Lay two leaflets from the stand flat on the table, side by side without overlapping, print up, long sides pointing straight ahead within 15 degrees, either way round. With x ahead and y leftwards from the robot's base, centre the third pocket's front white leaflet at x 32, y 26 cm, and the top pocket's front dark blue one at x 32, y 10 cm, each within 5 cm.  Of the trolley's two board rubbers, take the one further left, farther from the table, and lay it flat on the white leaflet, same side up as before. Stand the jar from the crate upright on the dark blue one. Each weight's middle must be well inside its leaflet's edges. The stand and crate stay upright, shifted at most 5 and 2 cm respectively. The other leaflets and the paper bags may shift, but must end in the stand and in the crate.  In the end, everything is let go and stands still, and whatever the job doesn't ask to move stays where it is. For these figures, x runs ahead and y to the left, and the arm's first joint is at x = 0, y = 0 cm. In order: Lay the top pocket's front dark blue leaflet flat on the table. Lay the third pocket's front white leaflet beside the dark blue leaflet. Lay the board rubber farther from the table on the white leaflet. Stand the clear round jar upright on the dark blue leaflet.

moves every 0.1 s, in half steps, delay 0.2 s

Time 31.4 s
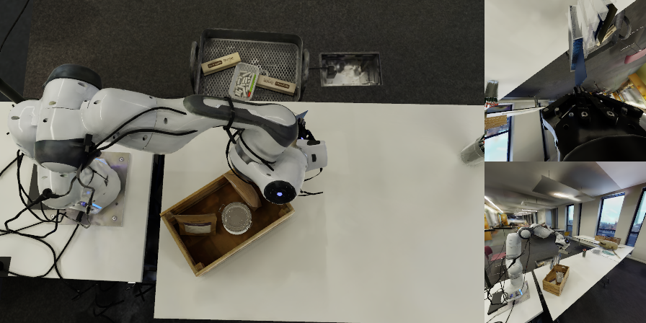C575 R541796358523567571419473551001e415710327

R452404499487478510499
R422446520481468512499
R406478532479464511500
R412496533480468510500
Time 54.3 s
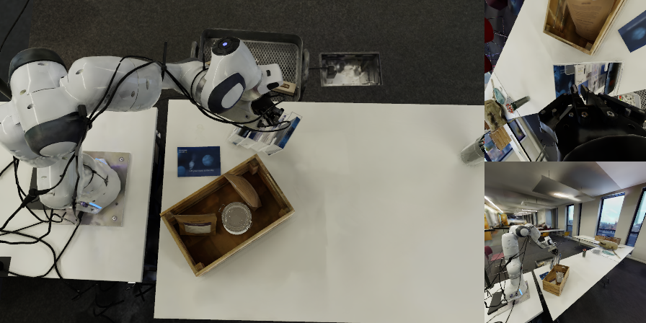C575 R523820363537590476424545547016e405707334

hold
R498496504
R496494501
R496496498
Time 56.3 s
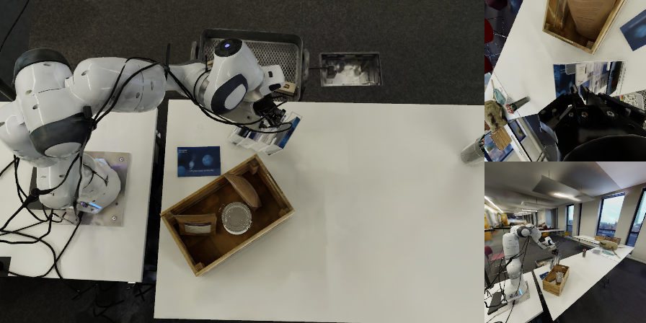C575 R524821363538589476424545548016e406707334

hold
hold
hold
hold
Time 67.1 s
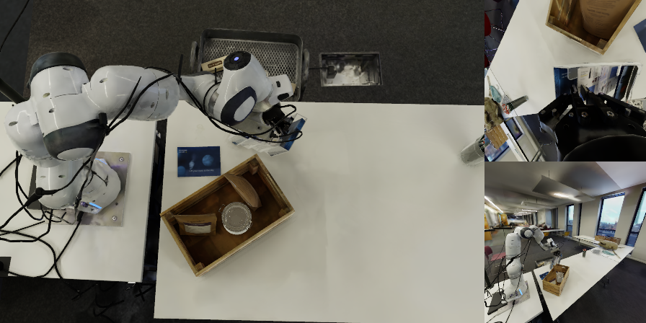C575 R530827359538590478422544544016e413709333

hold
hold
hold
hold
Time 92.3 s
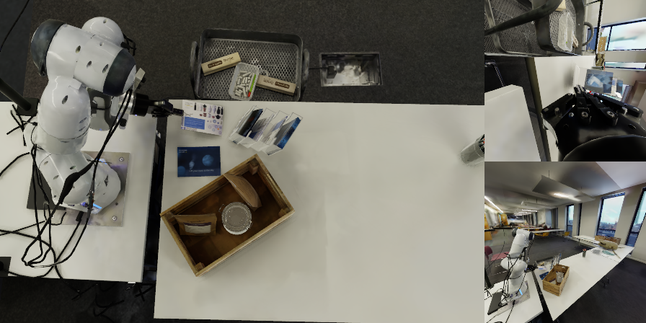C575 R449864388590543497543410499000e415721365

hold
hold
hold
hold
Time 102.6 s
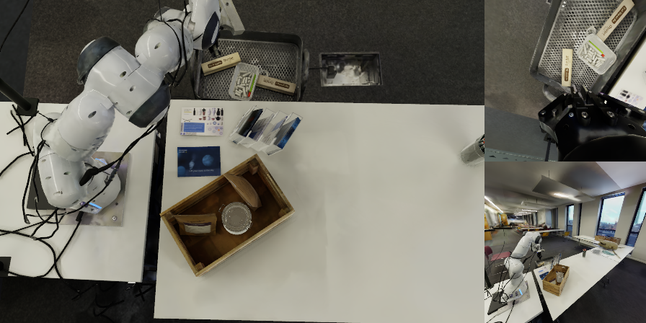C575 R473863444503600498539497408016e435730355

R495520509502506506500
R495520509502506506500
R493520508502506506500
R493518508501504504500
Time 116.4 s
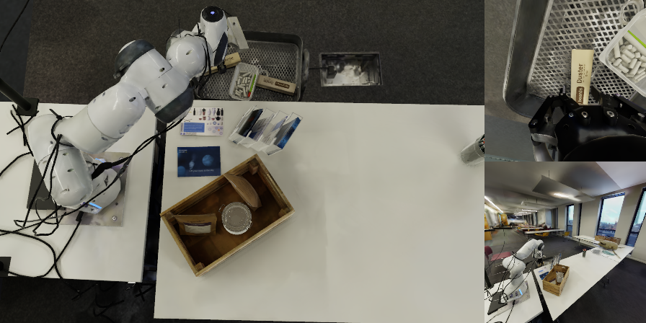C575 R476900451501600499535499406062e446758369

hold
hold
hold
hold
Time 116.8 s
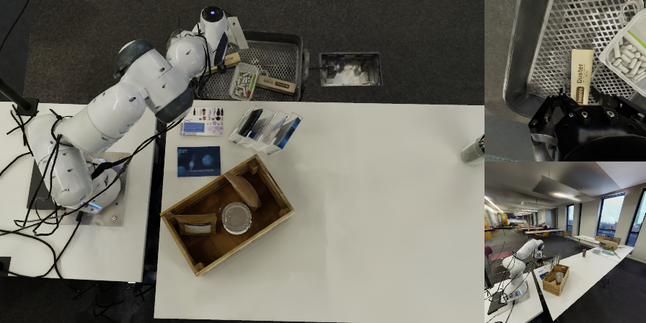C575 R476900451501600499535499406062e446758369

hold
hold
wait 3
R500500500500500500460
R500500500500500500460
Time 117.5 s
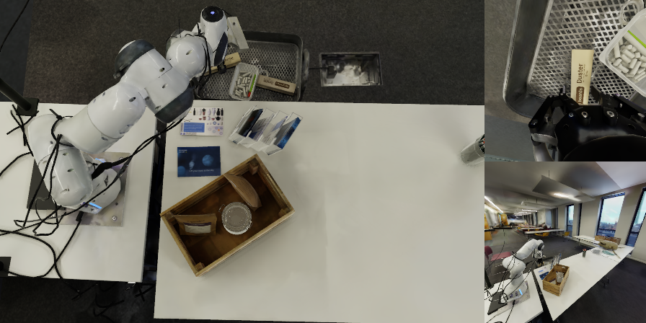C575 R476900451501600499535499406062e446758369

R500500500500500500460
R500500500500500500460
R500500500500500500460
R500500500500500500460
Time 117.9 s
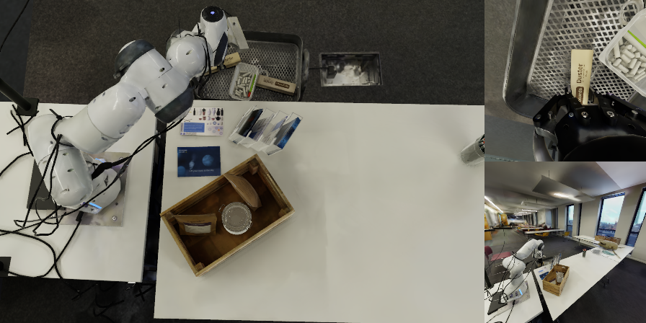C575 R476900450501600499535499406041e446758368

R500500500500500500460
hold
hold
hold
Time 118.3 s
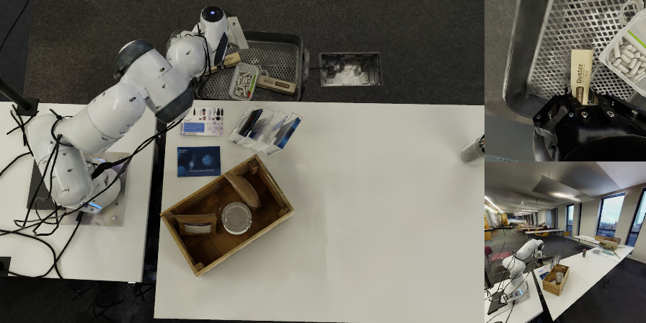C575 R476900450501600499535499406041e446758368

hold
R501474502
R505448504
R508410504
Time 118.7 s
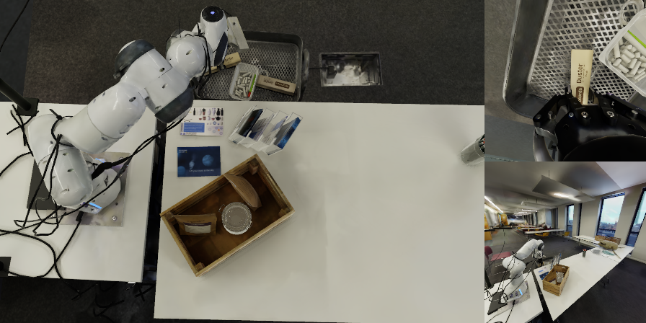C575 R476900450501600499535499406041e445757368

R508380504
R506362501
R502356496
R498358484
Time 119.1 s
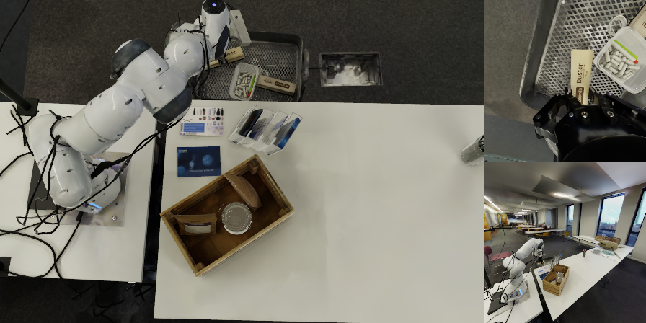C575 R479887453501600500532499405041e444751365

R494360472500496503490
R483380435500504503490
R473400402500508503490
R465436383498510501490
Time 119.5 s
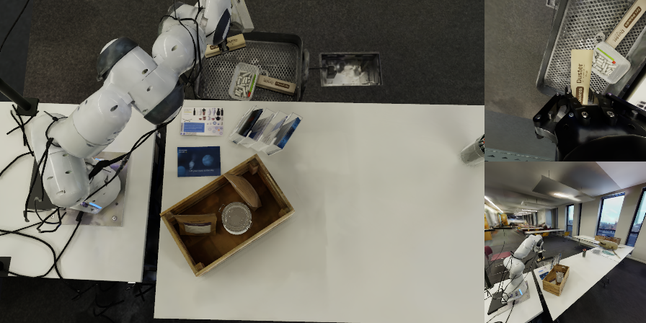C575 R480866452501600500531500405041e440739359

R461464376500510500490
R458484383502512499490
R465490418503508498490
R466492423503510498490
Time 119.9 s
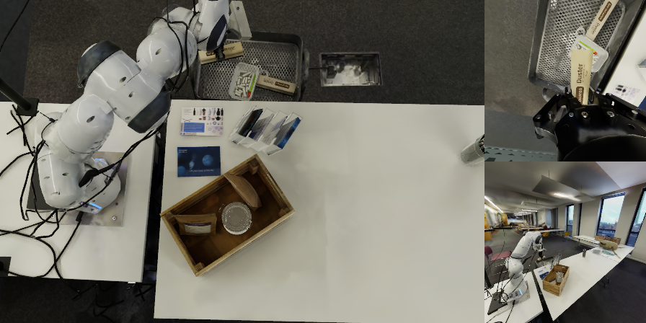C575 R476859436499600498524498403041e434728351

R467490424506512498490
R467490417508516497490
R476488433506512495490
R475486428505512494490
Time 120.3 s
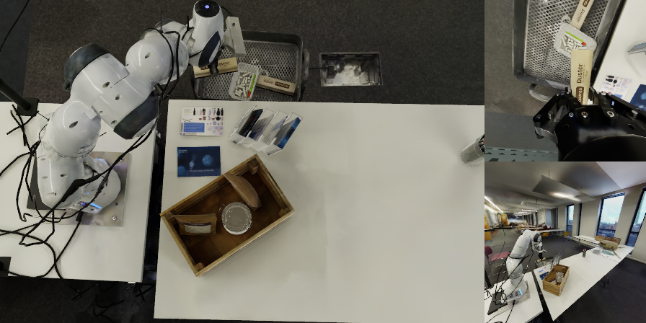C575 R472860426498600497520498402041e430722346

R473486425505514494490
R469486418506516495490
R477486434504512495490
R479486430504512495490
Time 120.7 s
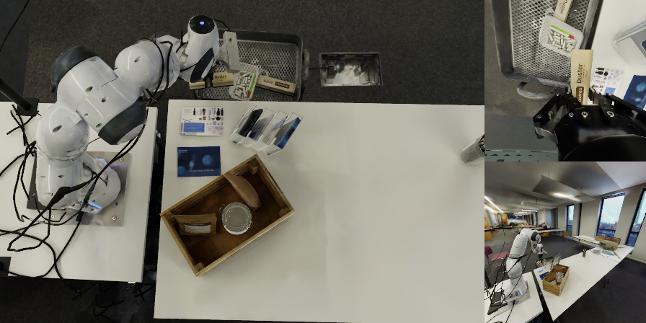C575 R469861414498600498513498401041e425717342

R478486429505512494490
R475488418505512494490
R482486433505508494490
R485496431504506492490
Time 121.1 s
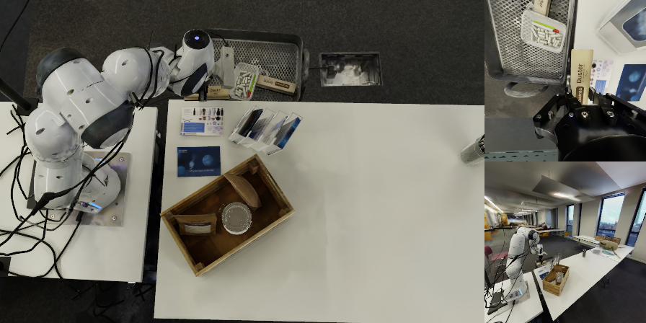C575 R465861403497600497504498400041e419713339

R485506431504506492490
R487512437504506492490
R492530453505504494490
R501538472507502492490
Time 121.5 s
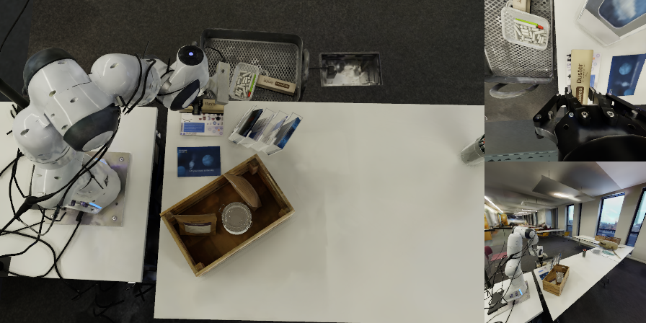C575 R461863392497600497498497400041e414711337

R506544488507500492490
R503536508506498495490
R502536519506498498490
R503532523508496497490
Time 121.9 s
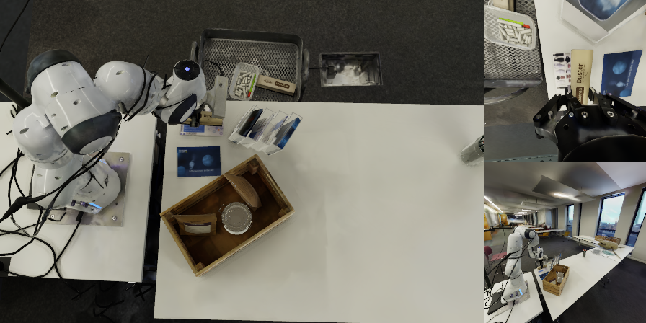C575 R460868384499600497495497400041e416711336

R508530524506496495490
R511528524508498497490
R511526524506498498490
R512524526508498497490
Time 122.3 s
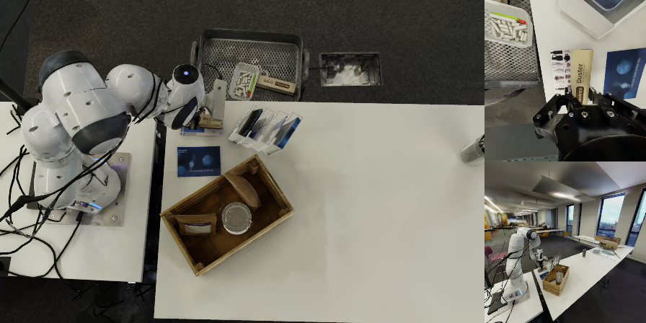C575 R459872384499600497495497400041e420713337

R511524524508496497490
R511524524508496497490
R508520524506496498490
R508514524506498498490
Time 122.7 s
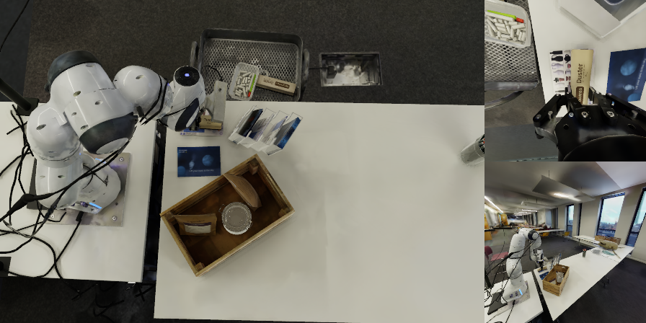C575 R459875384499600497495497400041e423715338

R510508523508498497490
R510506523506496495490
R509506521506496495490
R509506521506496498490
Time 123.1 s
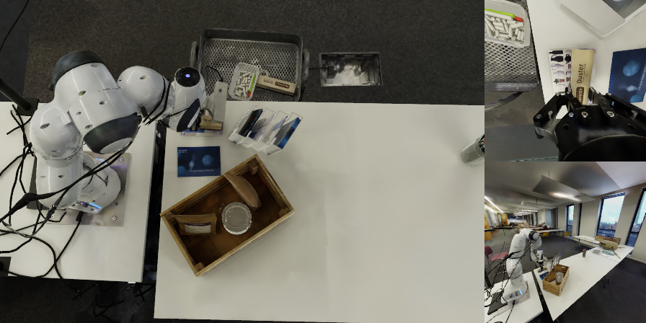C575 R460877384499600497495497400040e425716338

R506506518
R503506513
R500506510
R498506507
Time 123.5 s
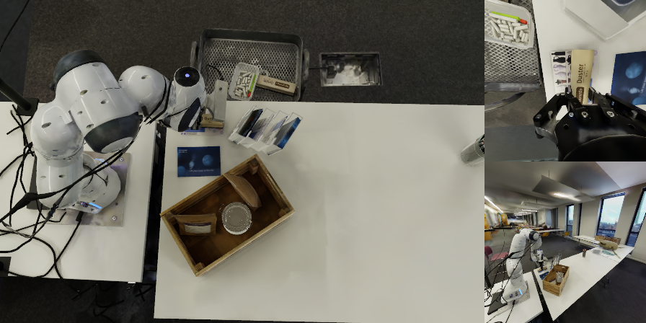C575 R461877386500600499496499400040e425717339

R498506504
R497506502
R497506502
R497506502
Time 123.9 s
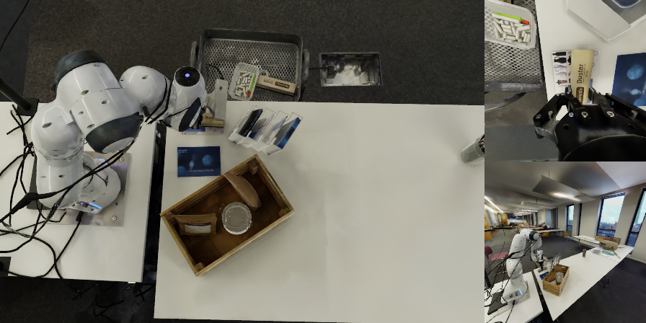C575 R461877387501600499497499400040e425717339

R497506502
R497506502
R497506502
R497506502
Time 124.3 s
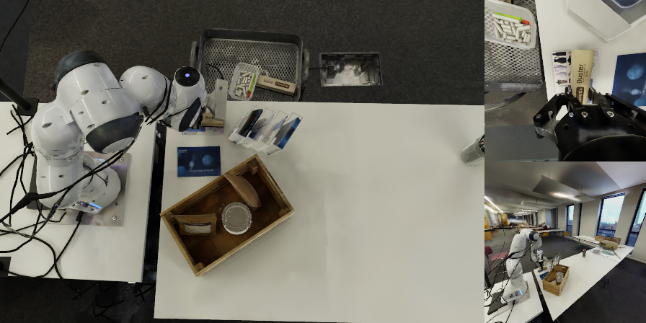C575 R461877387501600499497499400040e425717339

R497506502
R497506502
R497506502
R497506502
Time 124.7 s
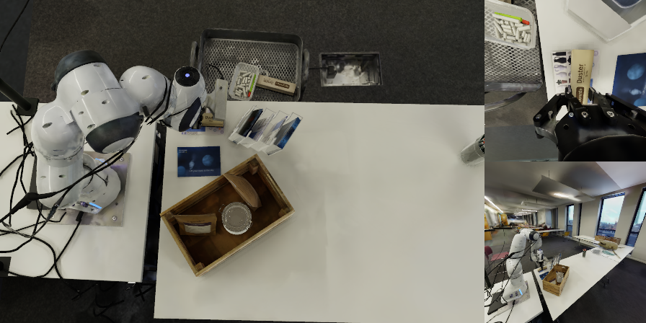C575 R461877387501600499497499400040e425717339

R497506502
R497506502
R497506502
R497506502
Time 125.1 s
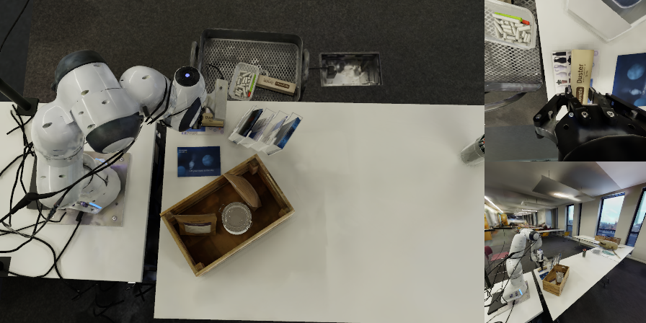C575 R461877387501600499497499400040e425717339

R497506502
R497506502
R496506501
R496506501
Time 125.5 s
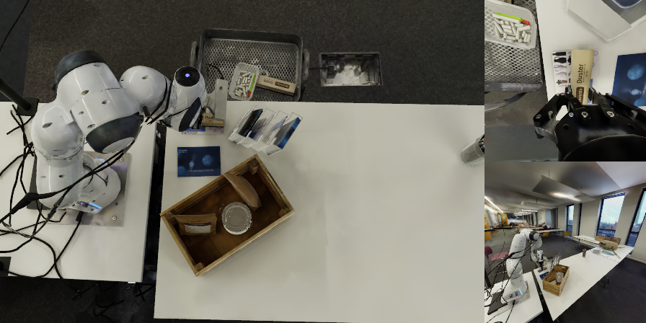C575 R461877387501600499497499400040e425717339

R496506501
R496506501
R496506501
R496506501
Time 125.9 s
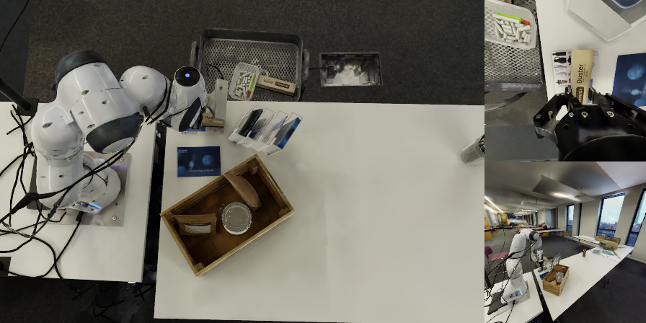C575 R461877387501600499497499400040e425717339

R496506501
R496506501
R496506501
R496506501
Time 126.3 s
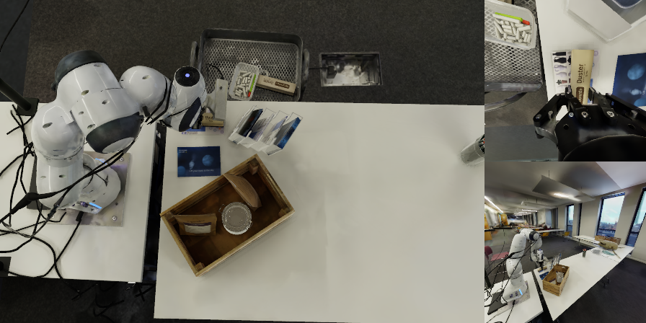C575 R461877387501600499497499400040e425717339

R496506501
R496506501
R496506501
R496506501
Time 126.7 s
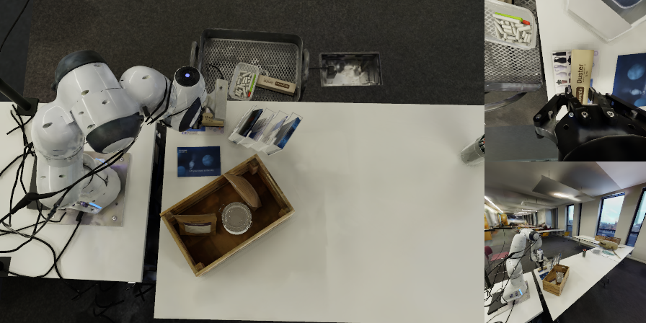C575 R461877387501600500497500400040e425717339

R496506501
R496506501
R496506501
R496506501
R496506501
R496506501
R496506501
R496506501
R496506501
R496506501
R496506501
R496506501
R496506501
R496506501
R496506501
R496506501
R496506501
R494506499
R494506499
R494506499
R494506499
R494506499
R494506499
R494506499
R494506499
R494506499
R494506499
R494506499
R494506499
R494506499
R494506499
R494506499
R494506499
R494506499
R494506499
R494506499
R494506499
R494506499
R494506499
R494506499
R494506499
R494506499498500501540
R494506499498500501540
R494506499498500501540
R499500498500502500540
R505494496499502498530
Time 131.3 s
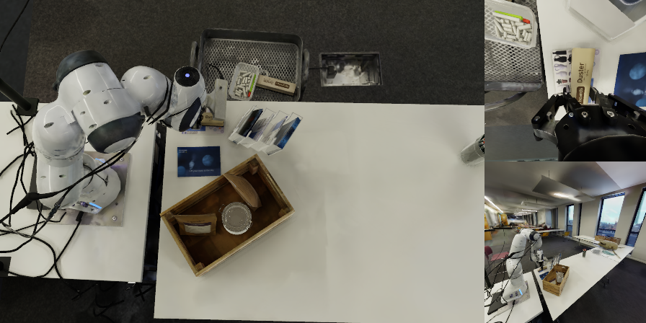C575 R460878387500600500497500400053e426717339

R506490495500500497521
R504490495500500497511
R504490495
R502490493
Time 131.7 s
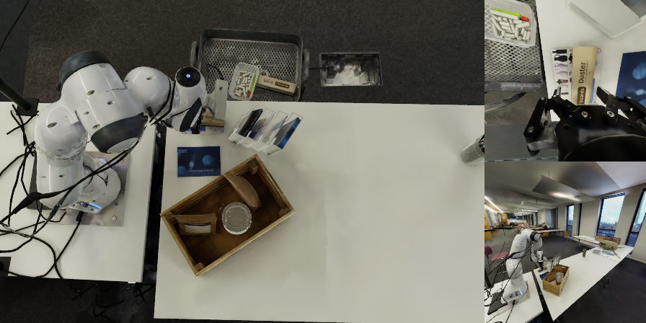C575 R460879388499600500497500400086e427718339

R501492494
R501492494
R498494494
R495496494
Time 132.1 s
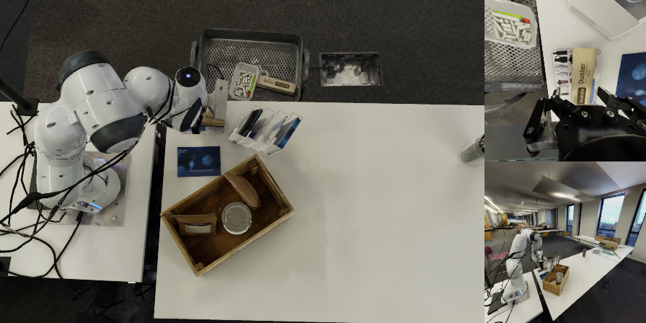C575 R461878388500600500496500400087e427718339

R495498494
R496500495
R499476498
R500452500
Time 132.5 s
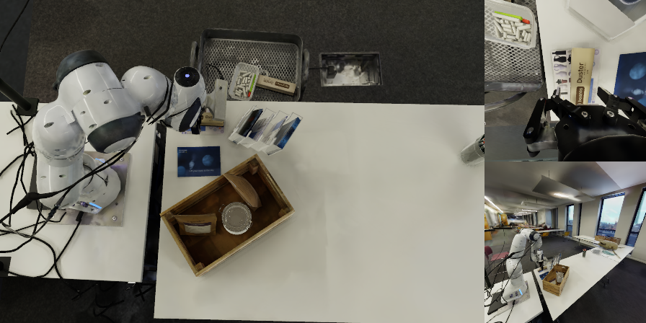C575 R461877387500600500497500400087e426717339

R500414500
R498386494
R497366487493498500500
R494358479492496499500
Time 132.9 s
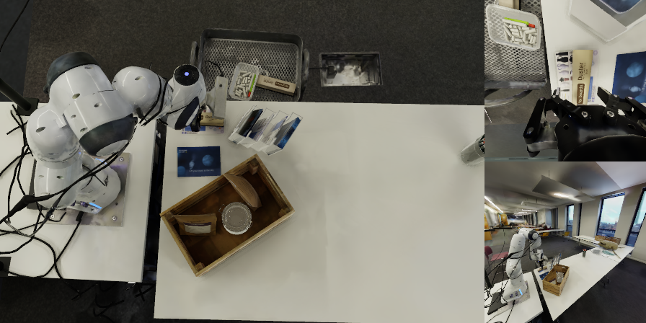C575 R461871389500600503495503400087e420714337

R492356463490498497500
R490354455490502497500
R492358438490508497500
R492362433492512496500
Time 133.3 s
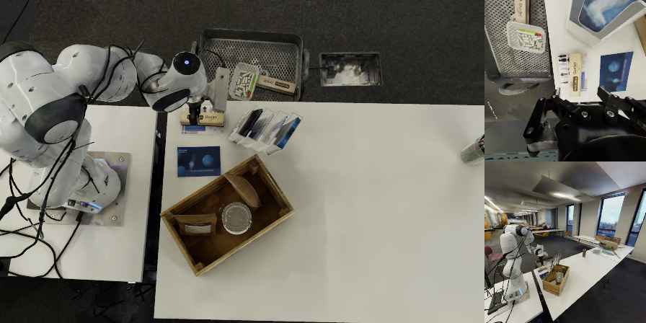C575 R462850385499600500492500400087e391706340

R491376419495516496500e339516490
R487390411496520498500e367520478
R484414414498522501500
R483434419497520502500
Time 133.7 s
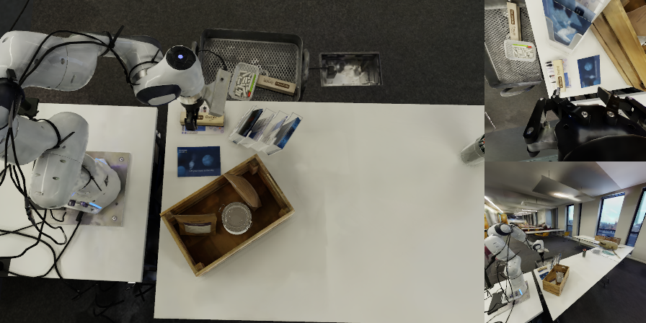C575 R464833373503600494483495402087e368706343

R486448425497518502500
R490454427495518504500e459510483
R494456424495520504500e469508483
R497456424495522504500
